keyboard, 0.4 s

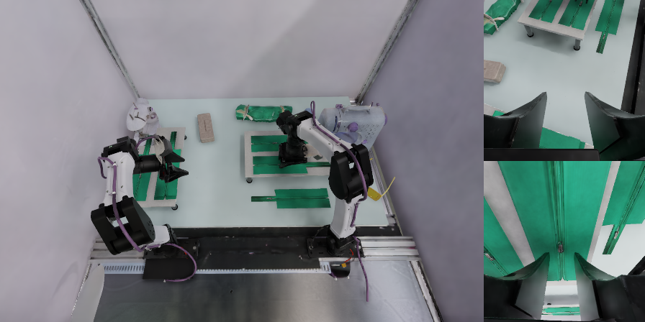R 147 857 504, 5 100 -2, 0 -2 -100, 35. L -228 746 430, 88 35 33, 35 -1 -94, 54. Camera 958, -2 86 51, 100 2 0

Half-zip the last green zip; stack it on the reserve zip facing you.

R> r30 q1
